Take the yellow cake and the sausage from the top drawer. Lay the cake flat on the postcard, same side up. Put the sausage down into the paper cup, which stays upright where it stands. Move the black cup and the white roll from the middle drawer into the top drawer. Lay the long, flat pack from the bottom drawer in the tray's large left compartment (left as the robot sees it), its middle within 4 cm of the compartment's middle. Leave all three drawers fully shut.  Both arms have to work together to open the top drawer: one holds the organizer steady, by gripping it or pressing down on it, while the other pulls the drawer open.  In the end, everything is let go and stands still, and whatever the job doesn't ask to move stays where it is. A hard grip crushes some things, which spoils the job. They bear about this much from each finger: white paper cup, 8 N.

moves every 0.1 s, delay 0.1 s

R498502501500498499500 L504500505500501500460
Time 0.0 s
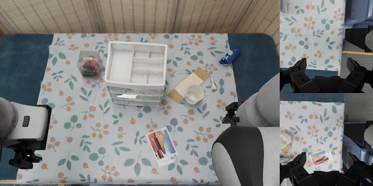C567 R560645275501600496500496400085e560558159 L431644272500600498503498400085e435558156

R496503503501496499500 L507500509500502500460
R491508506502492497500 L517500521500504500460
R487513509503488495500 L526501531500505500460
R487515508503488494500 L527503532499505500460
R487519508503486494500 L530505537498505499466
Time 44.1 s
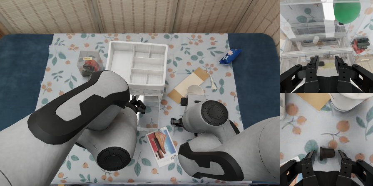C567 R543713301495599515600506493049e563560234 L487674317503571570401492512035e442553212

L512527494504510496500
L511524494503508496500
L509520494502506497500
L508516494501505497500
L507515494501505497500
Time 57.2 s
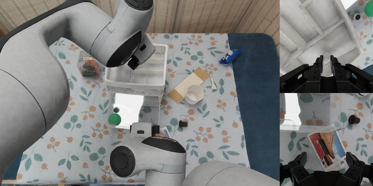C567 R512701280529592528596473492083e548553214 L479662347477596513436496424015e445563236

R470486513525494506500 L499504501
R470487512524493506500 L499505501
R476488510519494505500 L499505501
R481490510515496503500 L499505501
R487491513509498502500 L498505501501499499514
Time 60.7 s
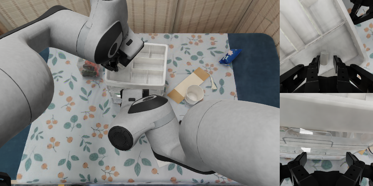C567 R502694323518578560598483492083e550562235 L478667346497600503440501420029e440565239

R500501503 L507527493496503497500
R500501503 L507527493496503497500
R500501503 L507527493496503497500
R503496490 L507527493496503497500
R505491478 L507527493496503497500
R516477476 L507527493496502497500
R527463475 L507527493496502497500
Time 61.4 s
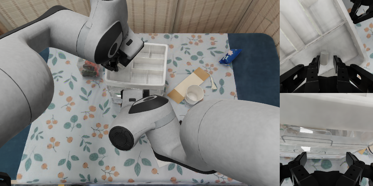C567 R503694323518578560598483493083e551561235 L478667346497600503440501420029e440565239

R528461483 L507527493496502497500
R525465490 L507527493496502497500
R518475493 L507527493496502497500
R511485491 L507527493496502497500
R507493491 L507527493496502497500
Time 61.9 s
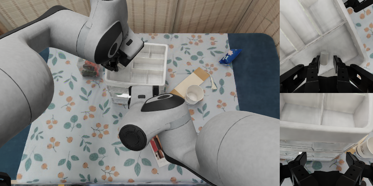C567 R510685323517577561598483494083e552556226 L478667346497600503440501420029e440565239

R505497493 L507527493496502497500
R504498495 L507527493496502497500
R503498496 L507527493496502497500
R501498497 L507527493496502497500
R500498499 L507527493496502497500
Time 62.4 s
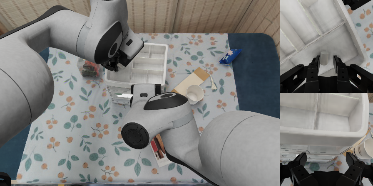C567 R512684324518577561598482493083e553556225 L478667346497600503440501420029e440565239

R499498498 L507527493496502497500
R498498498 L507527493496502497500
R498499497 L507527493496502497500
R498499497 L507527493496502497500
R498499497 L507527493496502497500
R498499497 L507527493496502497500
R498499497 L507527493496502497500
R498499497 L507527493496502497500
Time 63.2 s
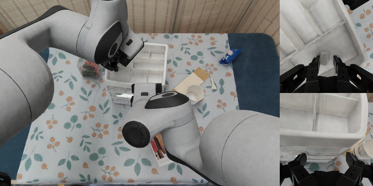C567 R512684324518577561598483493083e553556225 L478667346497600503440501420029e440565239

R499498497 L507527493496502497500
R499498498 L507527493496502497500
R500498498 L507527493496502497500
R500498498 L507527493496502497500
R500498498 L507527493496502497500
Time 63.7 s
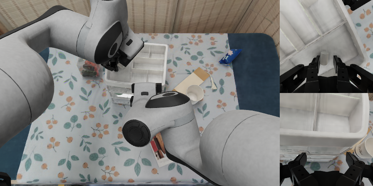C567 R511684324517578560598484493083e553556225 L478667346497600503440501420029e440565239

R501498498 L507527493496502497500
R501498499 L507527493496502497500
R502499498 L507527493496502497500
R502500498 L507527493496502497500
R502500498 L507527493496502497500
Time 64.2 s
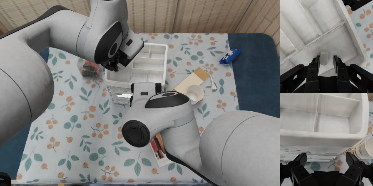C567 R511684324517578560598484493083e553556225 L478667346497600503440501420029e440565239

R501500498 L507527493496502497500
R501500498500500500470 L507527493496502497500
R500501499500500500470 L507527493496502497500
R500501499500500500473 L507527493496502497500
R500501500500500500482 L507527493496502497500
R501501501500500500486 L507527493496502497500
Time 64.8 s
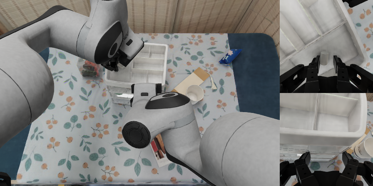C567 R511684323517578560598483493067e552556224 L478667346497600503440501420029e440565239

R501501501500500500486 L507527493496502497500
R501501501500500500486 L507527493496502497500
L507527493496503497500
L507527493496502497500
L507527493496502497500
L507527493496502497500
L507527493496502497500
L507527493496502497500
L507527493496502497500
L507527493496503497500
L507527493496502497500
L507527493496502497500
L507527493496502497500
L507527493496503497500
R500501498 L507527493496502497500
R500501495 L507527493496502497500
R498501486 L507527493496502497500
R497501478 L507527493496502497500
R496500464 L507527493496502497500
R494500452 L507527493496502497500
R493500443 L507527493496502497500
R492500439 L507527493496502497500
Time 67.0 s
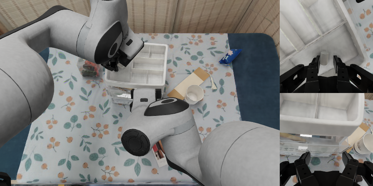C567 R511684317517578561598484493067e551554220 L478667346497600503440501420029e440565239

R494500451 L507527493496502497500
R494499454 L507527493496502497500
R495499459 L507527493496502497500
R495499462 L507527493496502497500
R496499469 L507527493496502497500
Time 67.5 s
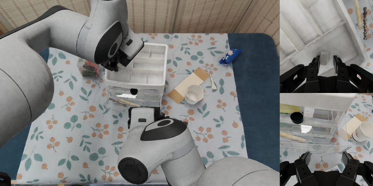C567 R509684304517578561598484493067e549552209 L478667346497600503440501420029e440565239

R496499471 L507527493496502497500
R497499474 L507527493496502497500
R497499476 L507527493496502497500
R497499478 L507527493496502497500
R497499479 L507527493496502497500
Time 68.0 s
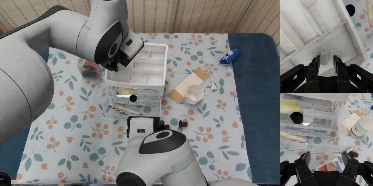C567 R509684297517578561598484493067e548551203 L478667346497600503440501420029e440565239

R498499482 L507527493496502497500
R498499483 L507527493496502497500
R498499482 L507527493496502497500
R498499483 L507527493496502497500
R498499485 L507527493496502497500
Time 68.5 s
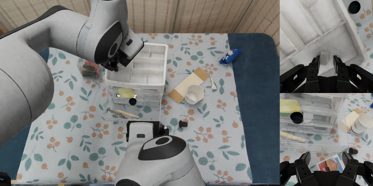C567 R508684294517578561598484493067e548551200 L478667346497600503440501420029e440565239

R498499488 L507527493496502497500
R499499490 L507527493496502497500
R499499491 L507527493496502497500
R499499492 L507527493496502497500
R499499494 L507527493496502497500
